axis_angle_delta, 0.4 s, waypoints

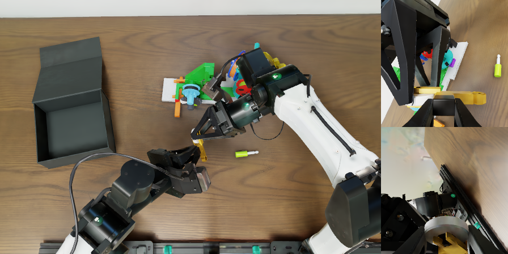R 259 32 236, -32 84 -45, 20 -40 -89, 33. L 219 45 234, 62 -68 -39, -72 -31 -61, 16. Camera 42 40 915, 33 2 -94, 0 -100 -2

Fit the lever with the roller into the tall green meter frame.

right position: 0.4 0.0 0.4; rotation: 0.62 -0.76 0.19 0.8; gripper: 0.0
left position: 0.0 -0.1 0.3; gripper: 0.0
